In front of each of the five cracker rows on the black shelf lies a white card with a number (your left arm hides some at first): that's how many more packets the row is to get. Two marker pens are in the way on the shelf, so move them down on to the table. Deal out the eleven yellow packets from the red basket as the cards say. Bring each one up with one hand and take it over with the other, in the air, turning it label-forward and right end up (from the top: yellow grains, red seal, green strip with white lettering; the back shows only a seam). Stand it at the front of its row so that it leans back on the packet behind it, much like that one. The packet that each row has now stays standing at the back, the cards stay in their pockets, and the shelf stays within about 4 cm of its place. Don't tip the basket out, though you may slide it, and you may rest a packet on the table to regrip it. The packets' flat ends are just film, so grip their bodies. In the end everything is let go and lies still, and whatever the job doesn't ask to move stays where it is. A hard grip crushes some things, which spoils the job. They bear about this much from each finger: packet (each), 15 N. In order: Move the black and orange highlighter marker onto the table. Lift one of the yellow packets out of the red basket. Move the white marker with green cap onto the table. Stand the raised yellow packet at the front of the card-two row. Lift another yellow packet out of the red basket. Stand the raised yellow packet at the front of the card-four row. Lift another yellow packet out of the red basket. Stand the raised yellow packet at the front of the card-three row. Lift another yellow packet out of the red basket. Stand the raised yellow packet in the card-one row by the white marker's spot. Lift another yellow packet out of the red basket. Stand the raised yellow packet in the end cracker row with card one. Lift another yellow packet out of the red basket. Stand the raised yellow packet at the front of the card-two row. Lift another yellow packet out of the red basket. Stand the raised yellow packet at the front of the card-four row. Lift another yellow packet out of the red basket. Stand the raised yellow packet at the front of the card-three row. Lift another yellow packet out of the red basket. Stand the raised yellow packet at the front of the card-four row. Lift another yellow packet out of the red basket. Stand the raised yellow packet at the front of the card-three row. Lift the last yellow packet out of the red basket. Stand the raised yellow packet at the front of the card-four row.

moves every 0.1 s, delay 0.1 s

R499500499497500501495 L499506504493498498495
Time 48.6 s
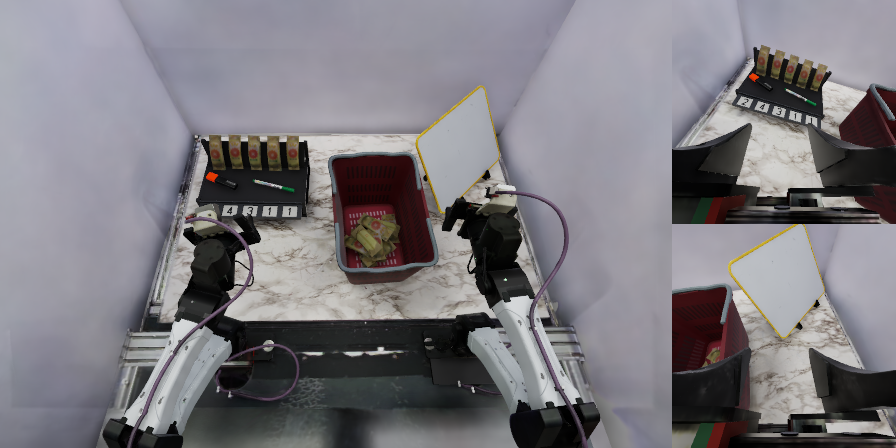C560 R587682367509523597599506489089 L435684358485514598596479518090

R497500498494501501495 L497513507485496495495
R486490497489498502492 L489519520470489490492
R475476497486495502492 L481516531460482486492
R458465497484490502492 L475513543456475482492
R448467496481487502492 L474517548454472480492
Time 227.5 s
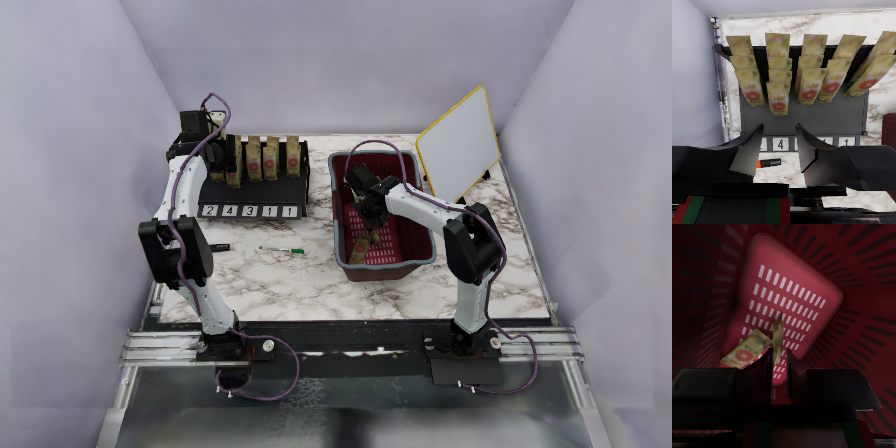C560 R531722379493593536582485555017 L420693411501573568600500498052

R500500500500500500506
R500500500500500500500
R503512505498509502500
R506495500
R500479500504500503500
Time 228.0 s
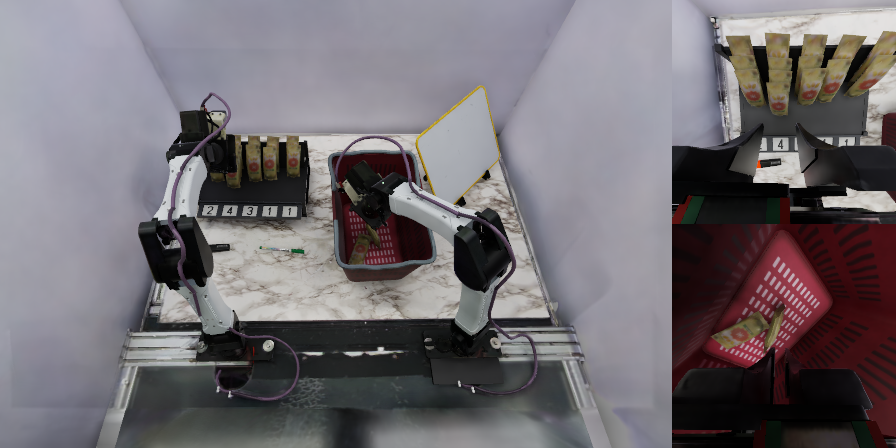C560 R532717377492594534568480570013 L420693411501573568600500498052

R500479500504500503500
R500479500504500503500
R500480500504500503500
R500483500503500502500
R500489500
R501496500
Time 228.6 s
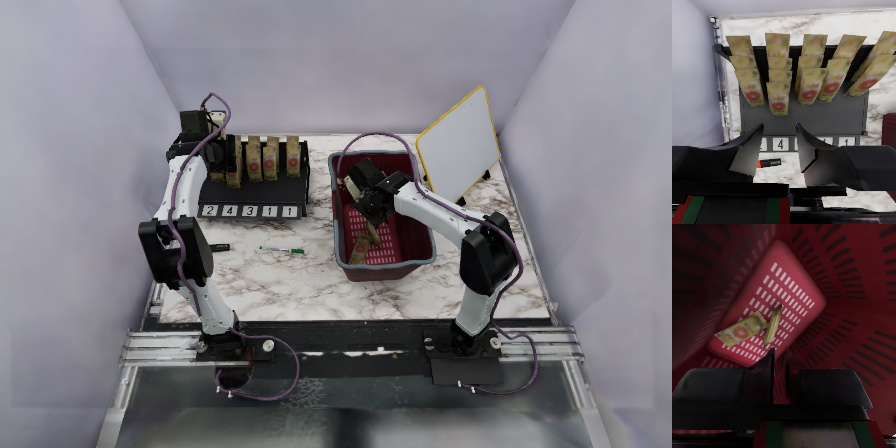C560 R532713377490592538569479570013 L420693411501573568600500498052

hold
hold
R499502501
R499502501
R499503501
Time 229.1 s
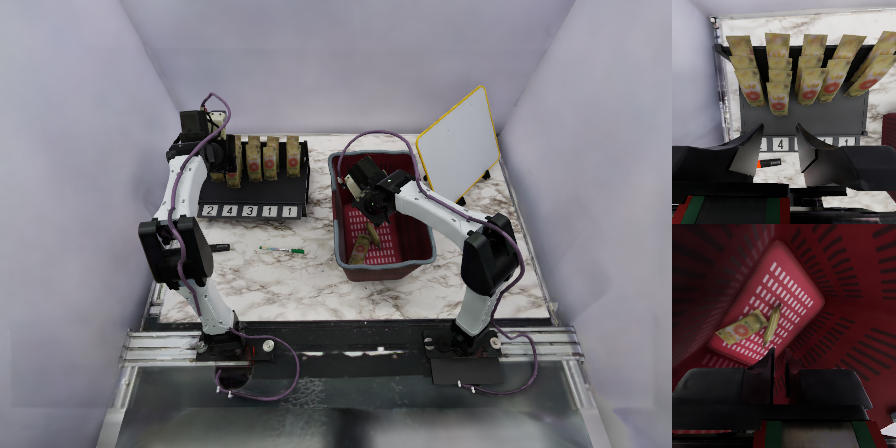C560 R532711377490592538569479570013 L420693411501573568600500498052

R500504501
R500504501
R500504501
R500504500
R499503500
R499502500
hold
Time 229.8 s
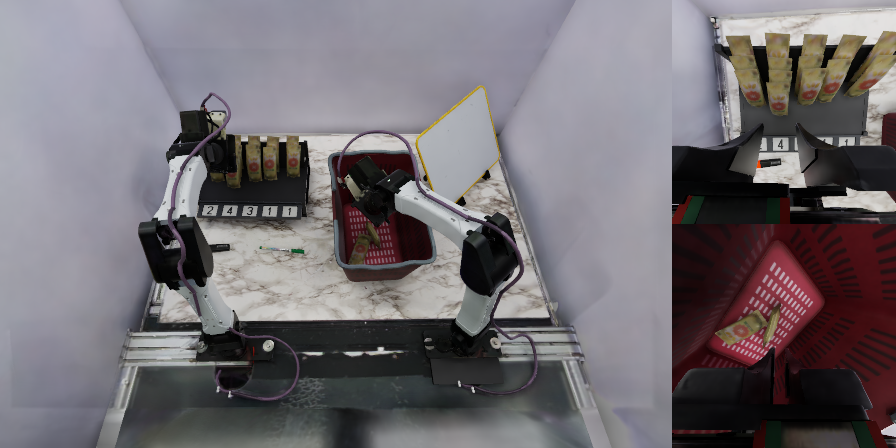C560 R532712377490592538569479570013 L420693411501573568600500498052

hold
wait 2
R499496498500497501500
R499493495499495501500
R498478487501483497500
R498464480503472493500
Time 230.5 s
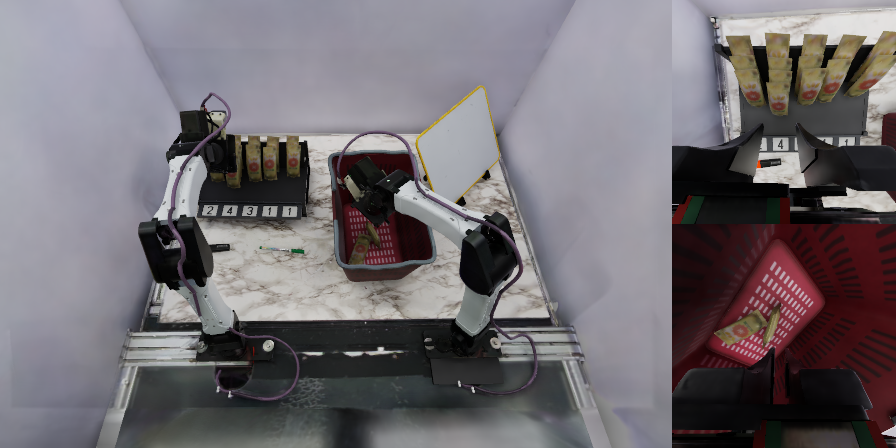C560 R532712377491592537567478571013 L420693411501573568600500498052

R494454473505461490500
R491447469507454488500
R492456476507465492500
R495471484505477496500
R501486492502489498500
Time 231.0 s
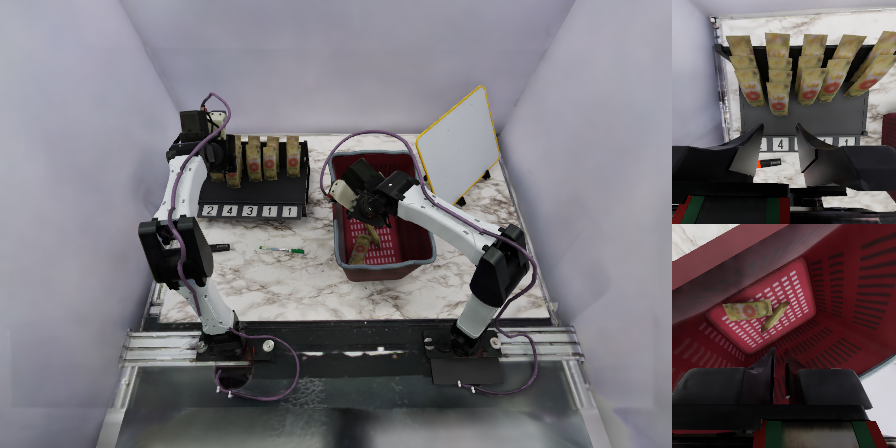C560 R528699370484591538533469589013 L420693411501573568600500498052

R503493495501494498500
R503494495500497499500
R502494496
R502493496
R501493497
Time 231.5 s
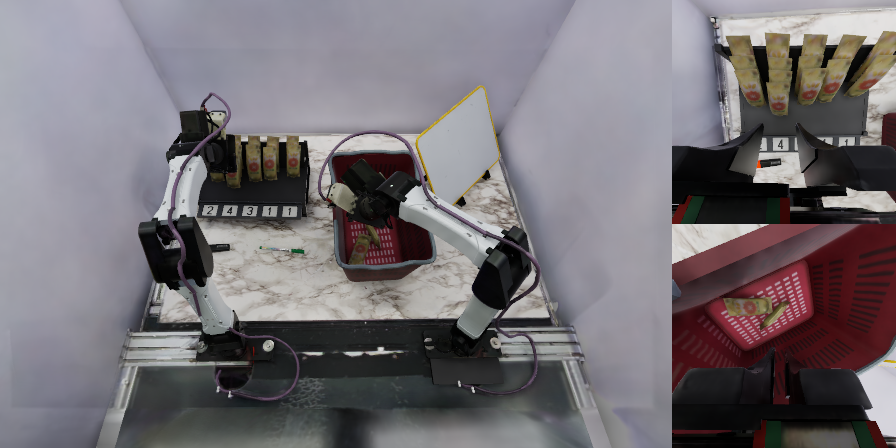C560 R528698369485592537527468591013 L420693411501573568600500498052

R501494497
R500494497
R500495498
R499496498
R499498499
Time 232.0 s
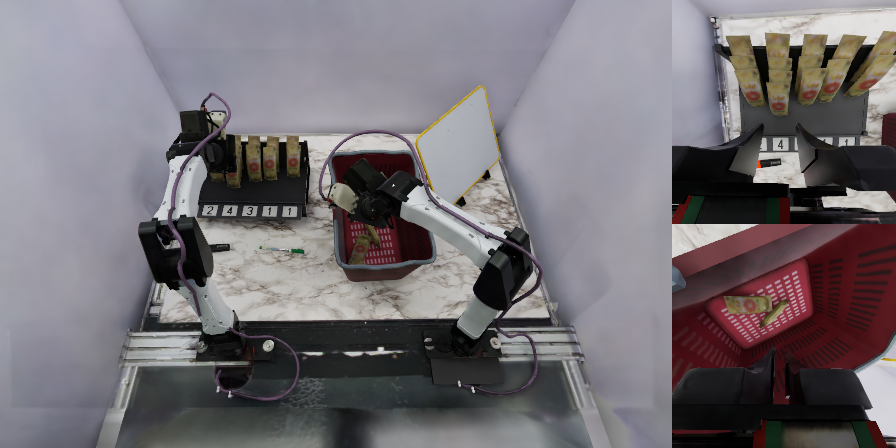C560 R529697368484591537526467591013 L420693411501573568600500498052

hold
hold
hold
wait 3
R496508503497507505523
R492515507493515510523
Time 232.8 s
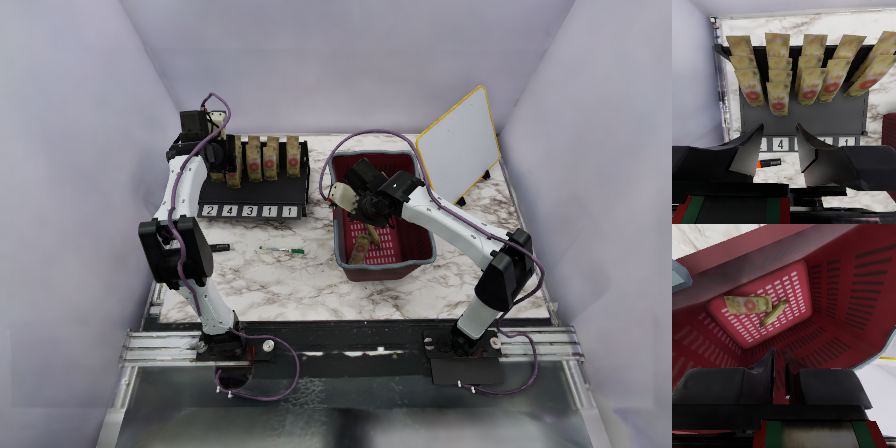C560 R528696368484591538526467591015 L420693411501573568600500498052

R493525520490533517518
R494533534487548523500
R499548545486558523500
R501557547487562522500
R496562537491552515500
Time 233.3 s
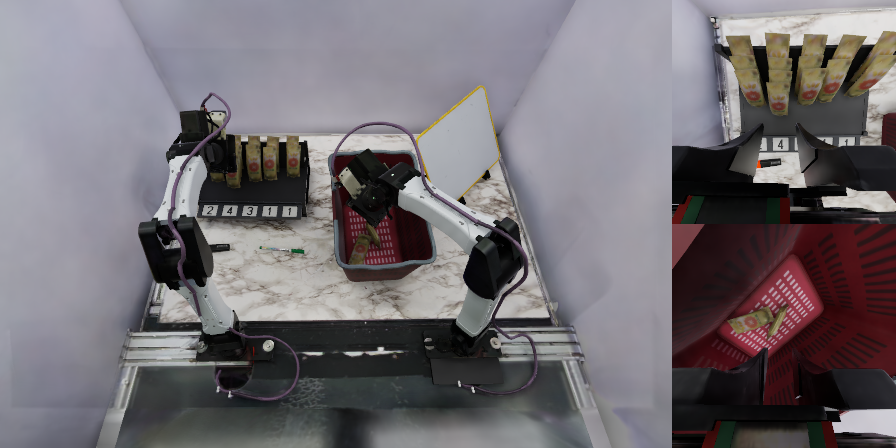C560 R529705376484592535564483575035 L420693411501573568600500498052

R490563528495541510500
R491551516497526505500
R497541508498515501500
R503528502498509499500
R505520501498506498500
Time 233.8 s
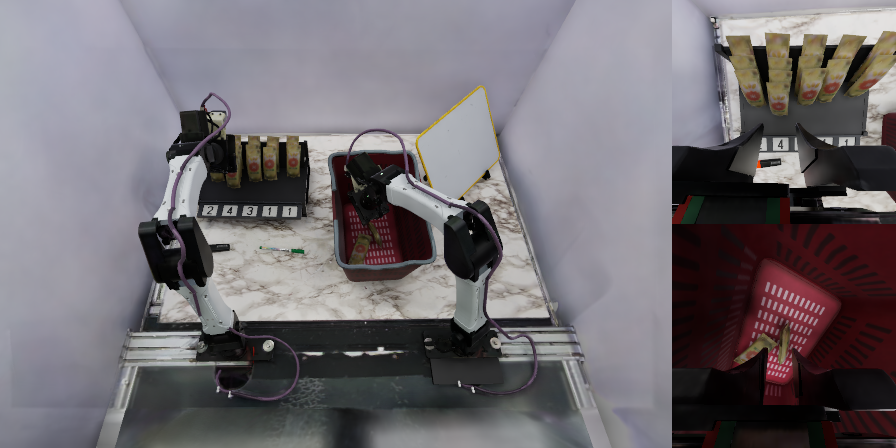C560 R527721383488593533588495547035 L420693411501573568600500498052

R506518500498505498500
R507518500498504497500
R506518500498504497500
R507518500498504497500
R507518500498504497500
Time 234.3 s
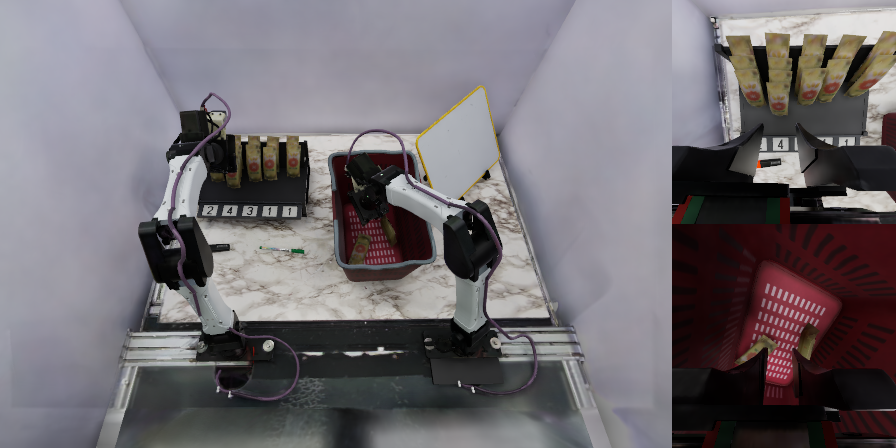C560 R527722383488593534589495546035 L420693411501573568600500498052

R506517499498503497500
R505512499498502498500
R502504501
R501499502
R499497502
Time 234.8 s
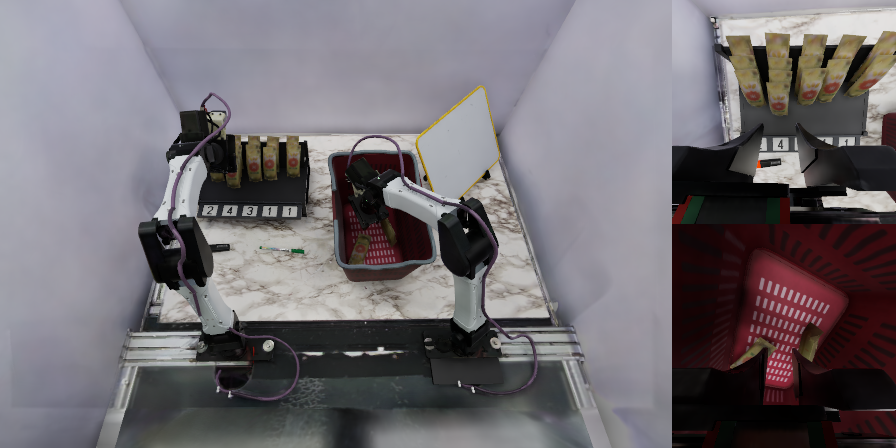C560 R528727382491594532590494544035 L420693411501573568600500498052

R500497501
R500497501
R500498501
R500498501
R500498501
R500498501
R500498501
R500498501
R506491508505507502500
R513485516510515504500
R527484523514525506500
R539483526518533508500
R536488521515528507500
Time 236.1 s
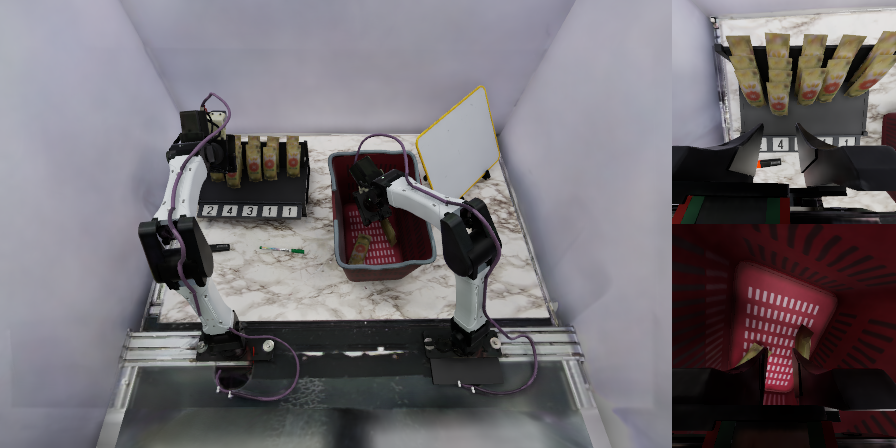C560 R532726385494592538595493532035 L420693411501573568600500498052

R526493516512520506500
R511498508507510504500
R503502500503504502500
R501499498
R500496500
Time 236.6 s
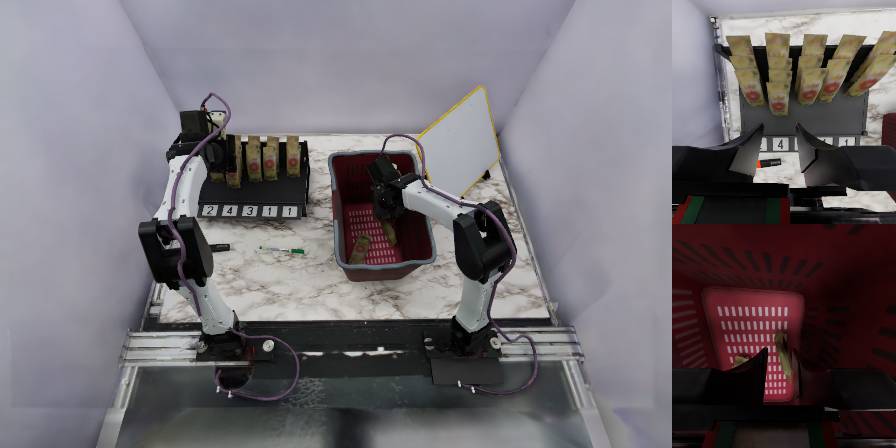C560 R541726389499589546599495512035 L420693411501573568600500498052

R501496500
R501496499
R501496499
R501496499
R501496499
R500495500
R500495501
R499497501
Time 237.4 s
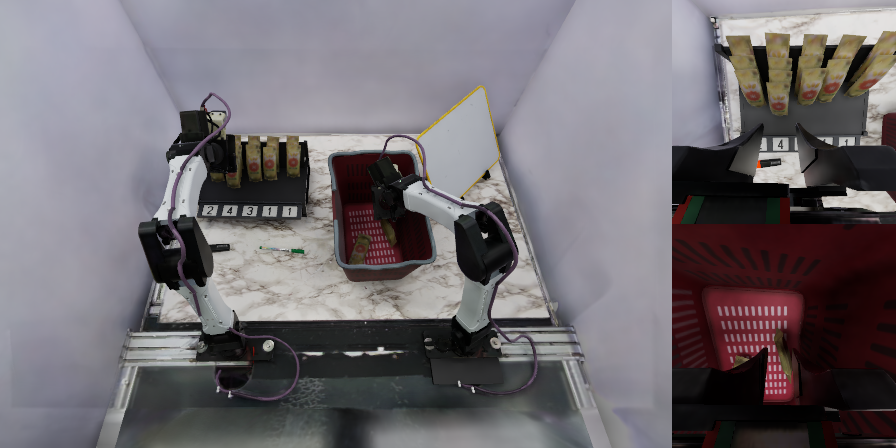C560 R541726389499588547599496511035 L420693411501573568600500498052

hold
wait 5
R498509499498497500500
R496516499497495500500
R496525499497494500500
R496534498496494500500
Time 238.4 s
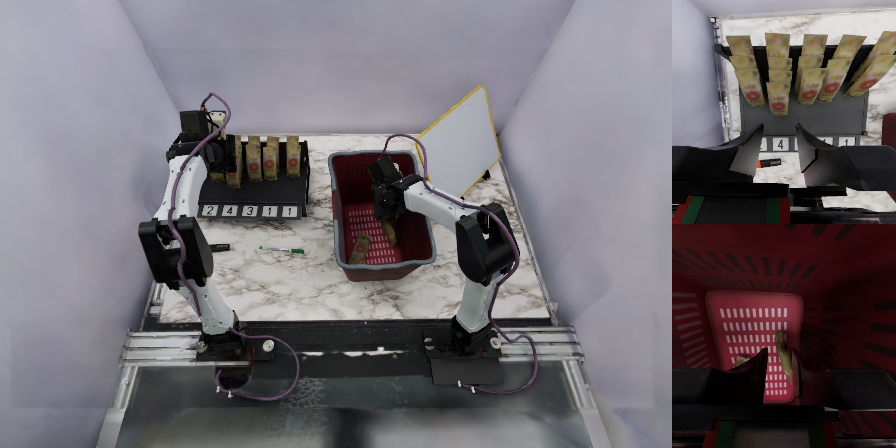C560 R541725389498588548599496511036 L420693411501573568600500498052

R498538497494494499500
R499537496493494499500
R499528496494495499495
R500520497495496500495
R500514498496496500492
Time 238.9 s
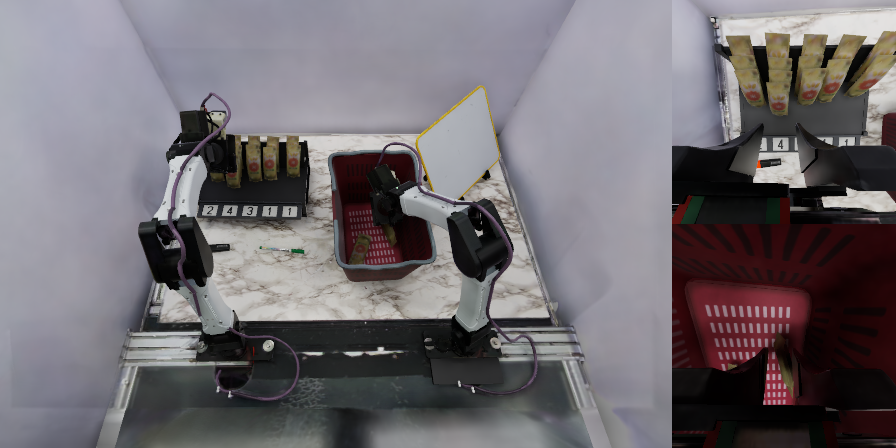C560 R541733388498589545599495514033 L420693411501573568600500498052

R500513498496497500492
R500513497496497500492
R500513497496497500492
R501513497496497500492
R501512497496497500492
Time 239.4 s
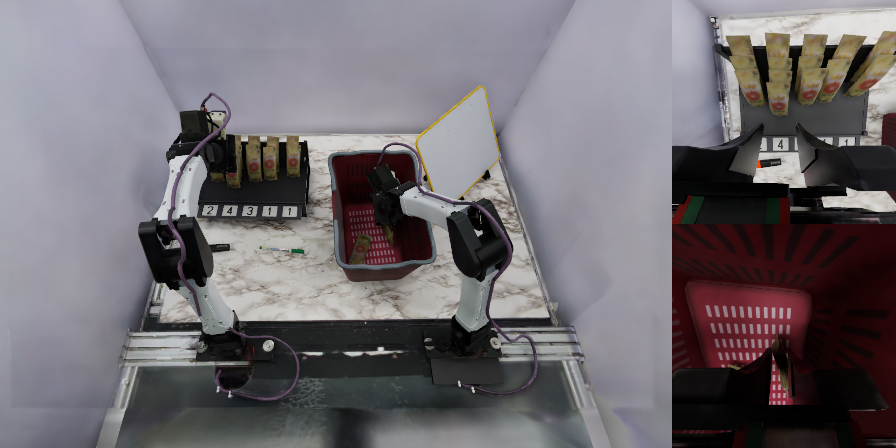C560 R541734389497589545599496515020 L420693411501573568600500498052

R501509497497498500493
R500505498
R500504497
R501503498
R501503498
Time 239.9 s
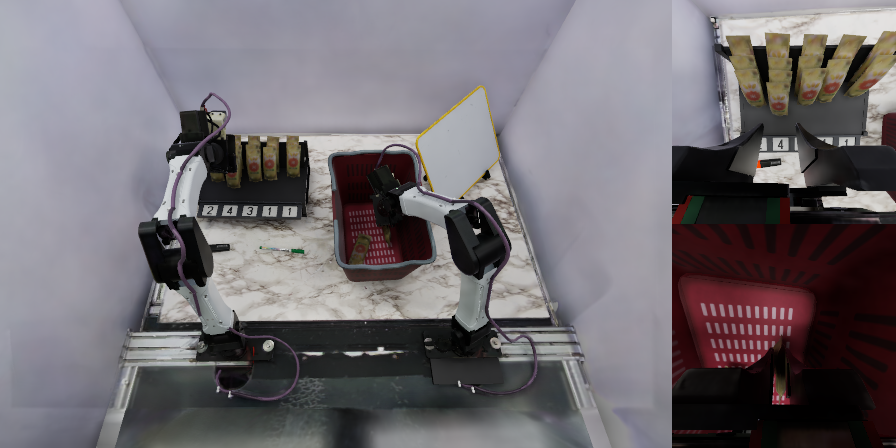C560 R541736388496590543599496517014 L420693411501573568600500498052

R501495495499501499500
R500486493499502498500
R502473488499500496500
R505460483498498494500
R503444482501489489500
R499429483505479486500
R488418488511462481500
R484415490514451477500
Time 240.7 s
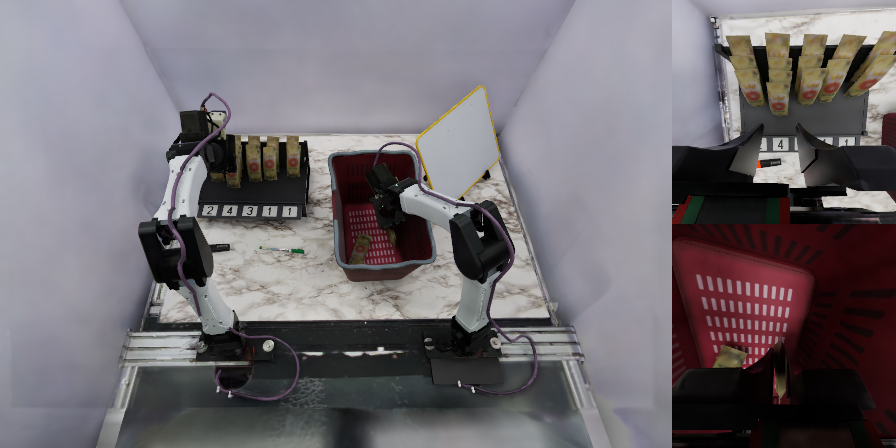C560 R541726382499592539594487532015 L420693411501573568600500498052

R484419487515445473500
R486423485515444471500
R487428486515448473500
R486429488515453476500
R489441494514469486500
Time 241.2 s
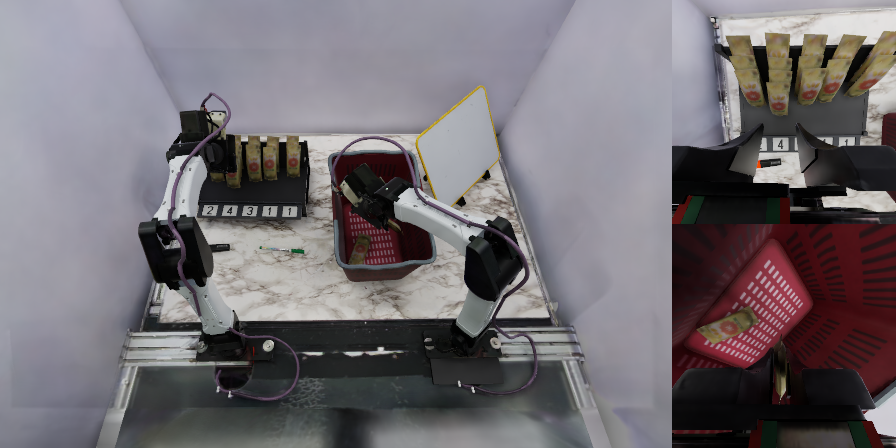C560 R533709377495588547553463576015 L420693411501573568600500498052

R493453498512483494500
R499464501509493498500
R502469502508498500500
R501470501507499501500
R500470501507500502500
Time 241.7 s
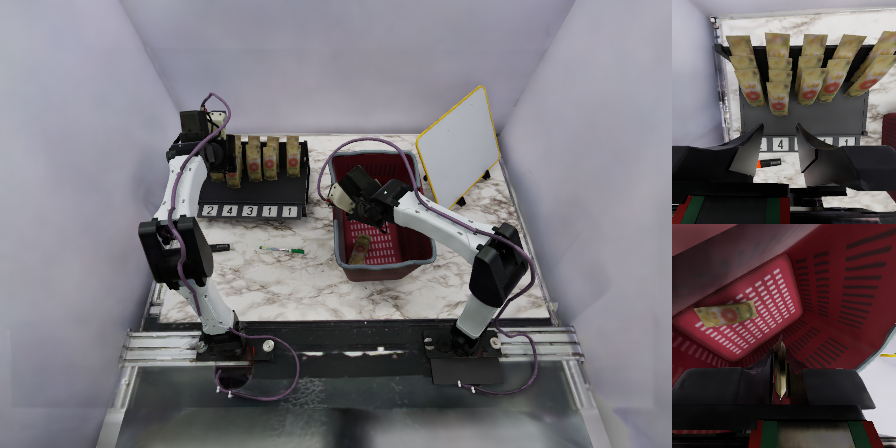C560 R530703375493587549531455584015 L420693411501573568600500498052

R500470501507501503500
R500470502507501503500
R499472502507501503500
R499479500506500502500
R500491499
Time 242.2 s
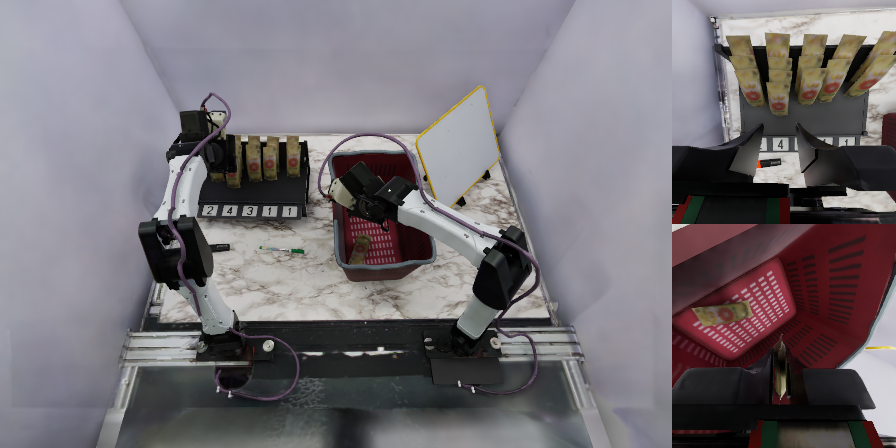C560 R530696376491584554532451581015 L420693411501573568600500498052

hold
R501507500
R501507500
R501507500
R500507500
R500507500
R500507500
R500507500
R500507500
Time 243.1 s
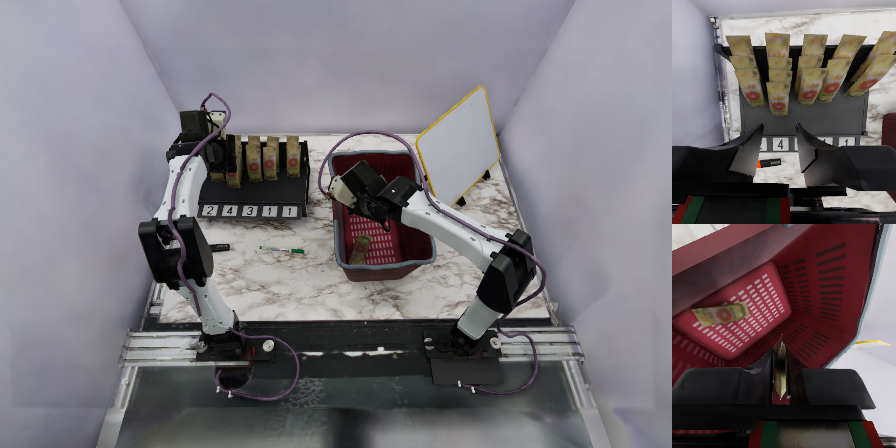C560 R530694376490582556532449580015 L420693411501573568600500498052

R501506500
R501504500
hold
hold
hold
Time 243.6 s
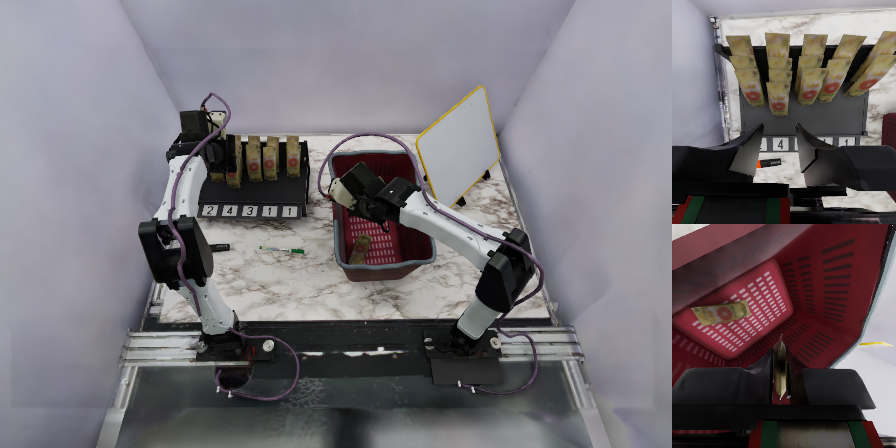C560 R530696376491583555531450581015 L420693411501573568600500498052

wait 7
R497506492496500503500 L514499493498505497500
R497512484492499505500 L527498485496511494500
R499517468489493504500 L552488468493522489500
R502517455488488504500 L571477451492531486500
R500501448494476500500 L587462440494538483500
R494483446501463497500 L593450435497540482500
R486461462511457492500 L590446433499541481500
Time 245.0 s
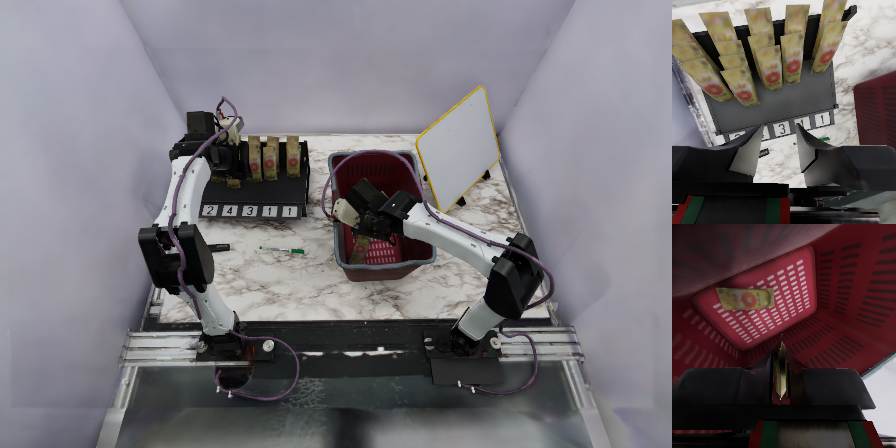C560 R531704363487589543519460590015 L437690401526576559596487475052

R484451477518455487500 L587448434499540480500
R484453488520457480500 L584450433499541480500
R485457492521459474500 L583451431498541479500
R484456492522460472500 L581453430498541479500
R483456491522461470500 L579453429498542478500
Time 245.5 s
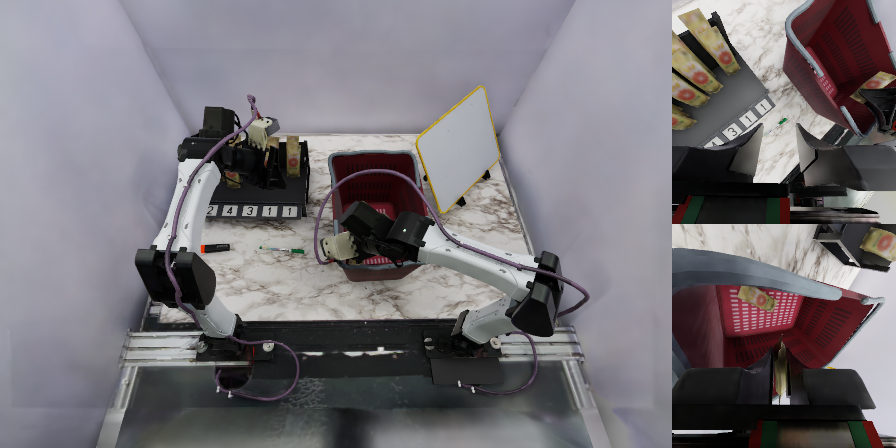C560 R522689353475584548460446574015 L469672381567565535567467433052

R483461490522463468500 L575452428499541477500
R482463490522464466500 L572448428500541477500
R479467490521465466500 L564453434502536479500
R477469489520466467500 L558458440503533481500
R477475491518470471500 L542476456501523487500
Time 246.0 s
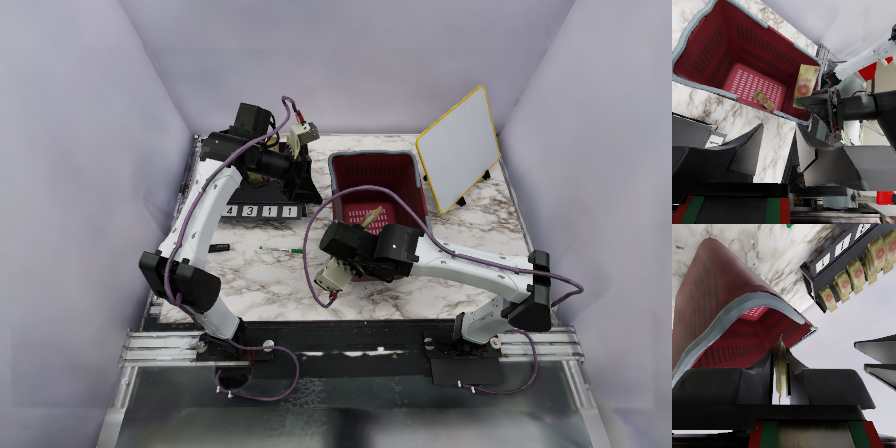C560 R510679347478580556417454531015 L495659361588548500523458412052

R477481492515473475500 L530486471501515491500
R486486495510483483500 L516491483501508494500
R492488498507490490500 L509495487500504496500
R499489500504496494500 L505496487498503497500
R502489500504498497500 L503495487498503497500
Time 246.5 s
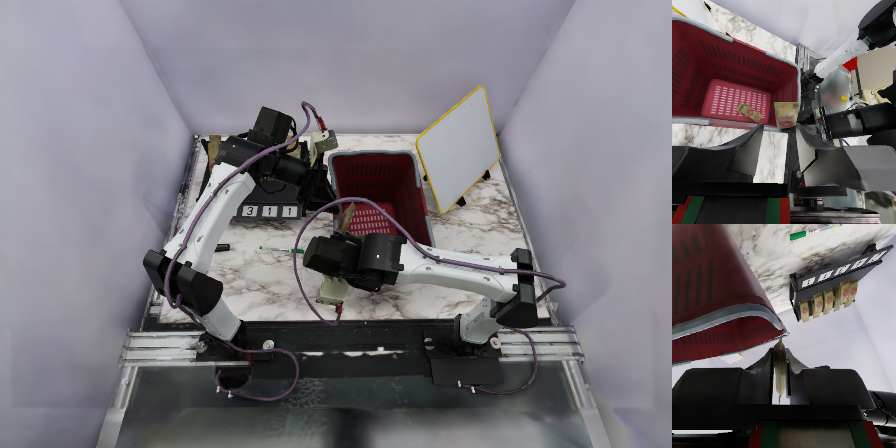C560 R503677345479578559405469508015 L502658356590544492512458410052

R502489500503499497500 L503492487499504497500
R502490500503500498500 L503492487499504497500
R503490500503500498500 L503493487499504497500
R503491500503500498500 L503493487499504497500
R503492500 L502493488499503497500
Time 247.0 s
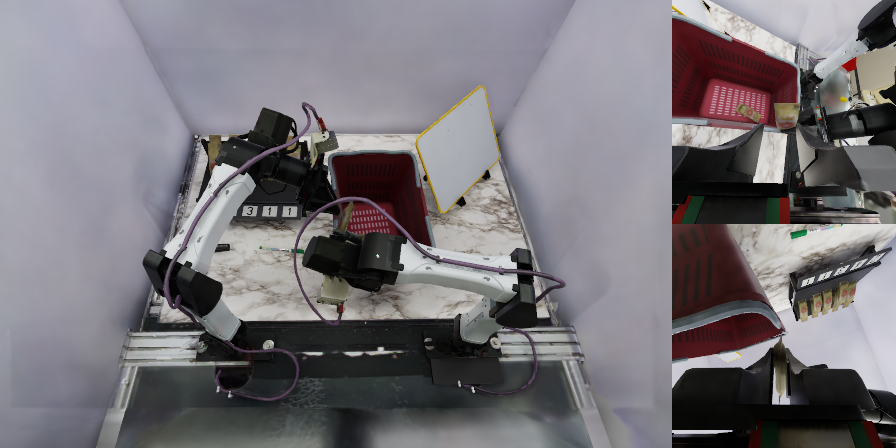C560 R503675345479577560405470506015 L503657356590543491511458410052

R502495500 L501495491499502498500
R502498500 L500498495
L501501499
L501503501
L501503501
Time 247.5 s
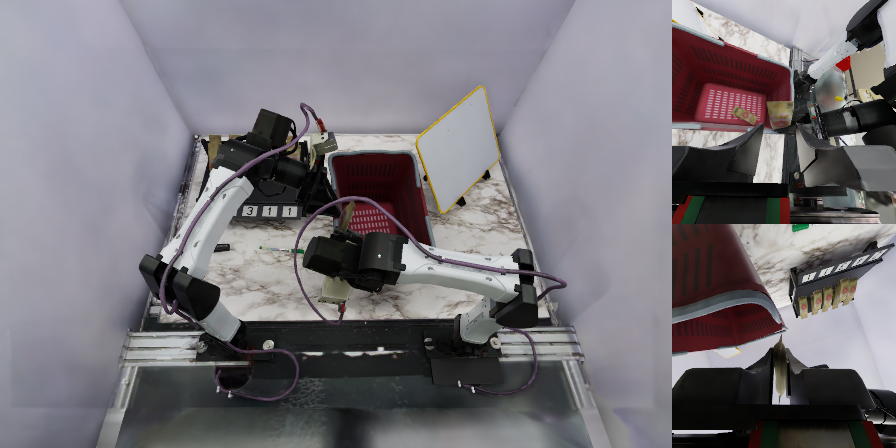C560 R504674345480577561404471505015 L503655353591540489508458410052

L500502502
L500502502
L500502502
L500502502
L500502502
L500502502
L500502502
L505505505502499500500
L509508508504497499500
L516513503504498498500
L520514498504498497500
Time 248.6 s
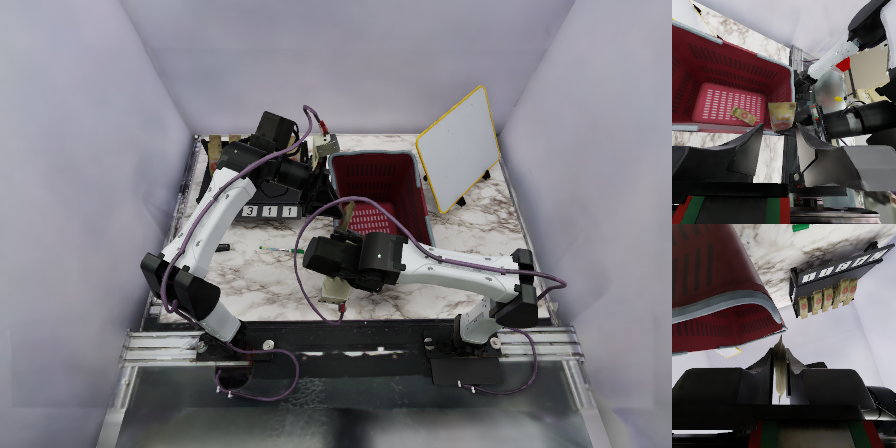C560 R504674345480577561404471505015 L505660353591541488508455411052

L517506493504499497500
L513499492504499497500
L506493497505499497500
L502494499504498499500
L499494501504498499495
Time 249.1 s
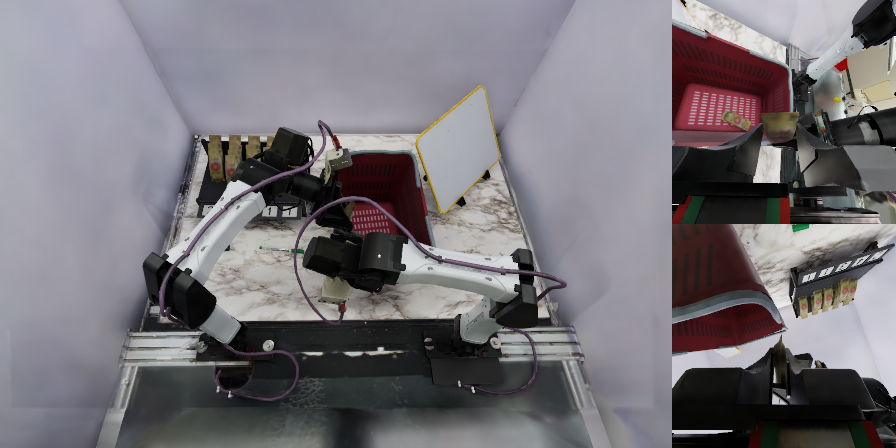C560 R504674345480577561404471505015 L510664350591539486506454411052

L498495501503498500495
L498495501504498500492
L498495500504498500492
L498495501504498500492
L498495501503498500492
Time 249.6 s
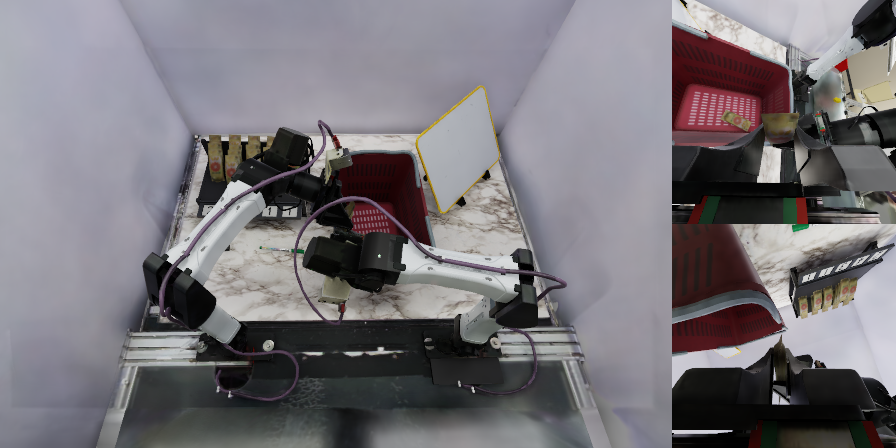C560 R504674345480577561404471505015 L510664350591539486506454411041

L499495500503499499492
L499496500502499499492
L500498501502499500492
L500498500501500500492
L501498500500500500492
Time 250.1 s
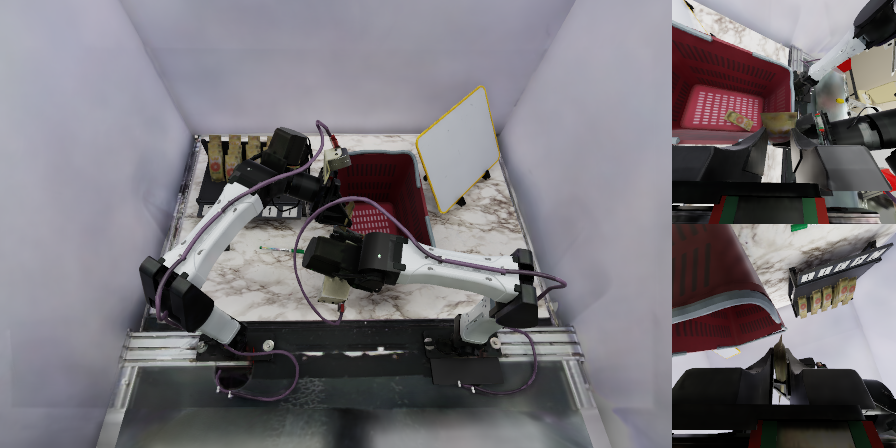C560 R504674345480576561405471505015 L510663350591539489508456410032

L501498500500500499492
L501498500500500499495
L501498500500500499506
hold
hold
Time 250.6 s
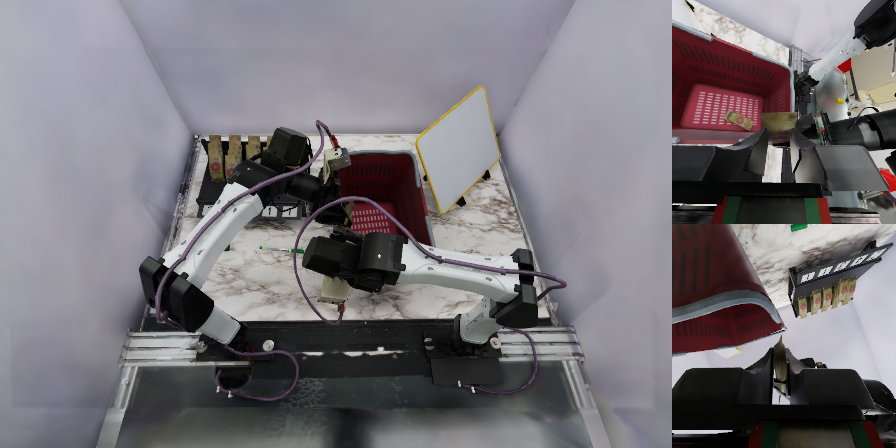C560 R504674345480576561405471505015 L510663350591539489508456410031

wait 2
R502502499499501500522 L501499501501501499500
R503502499498503501522 L501500502
R507499493498503500518 L500500503501503499500
R510494487499504499500 L499500503500503499500
R512486477498506501500 L496506512500501500500
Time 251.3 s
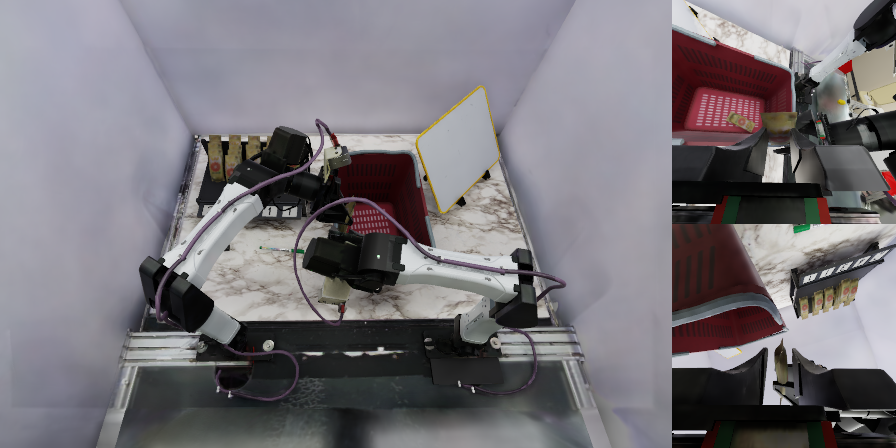C560 R504675344481577561404472506036 L510662351592538490508458410031

R512478470498507504500 L494511522501499502500
R515475477493518517500 L485513530501492505500
R521478487489529526500 L476513536501485507500
R528483499483542535514 L460515546501475510500
R531483502479549542514 L449517554503467513500
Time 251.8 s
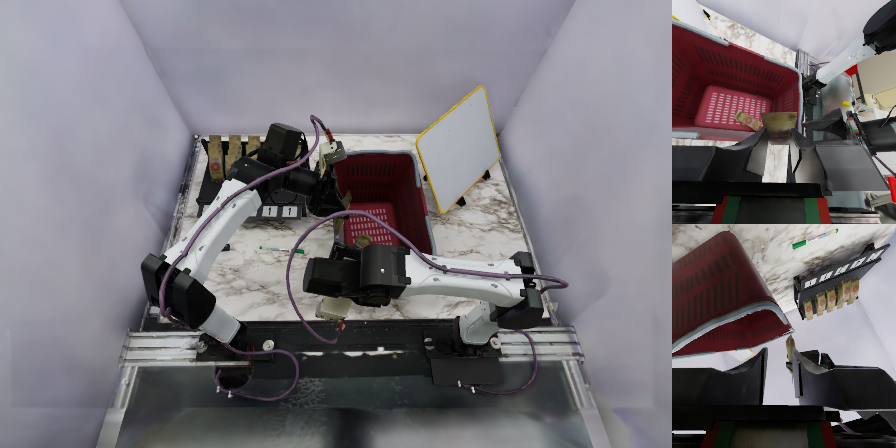C560 R508672334481581556410462524040 L506664358591540499516460410031

R532479505477553546510 L441522558503463514500
R533475505477554549500 L437527558503462515500
R530474503477554549500 L438536558502464516500
R527475501476553548500 L438543559500465516500
R522476502475553548500 L437545558499465516500
